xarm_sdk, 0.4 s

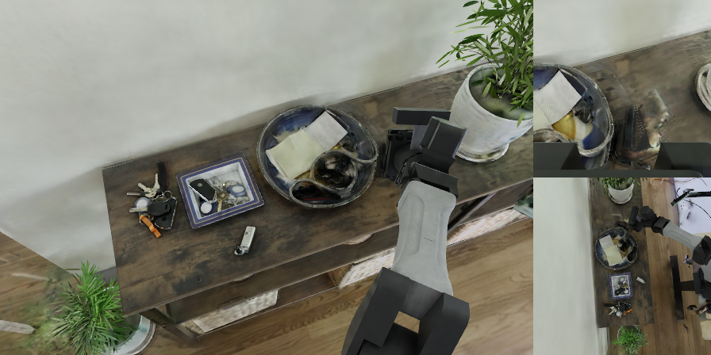R 466 -386 79, 74 -27 -62, -35 -94 -1, 22. Camera 152 3 757, 47 -16 -87, -32 -95 0
arm.set_servo_cartesian([465.9, -385.9, 78.9, -179.1, -51.9, -21.3])
arm.set_gripper_position(255)

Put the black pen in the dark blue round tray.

arm.set_servo_cartesian([461.2, -400.1, 69.0, -178.0, -49.8, -19.6])
arm.set_gripper_position(250)
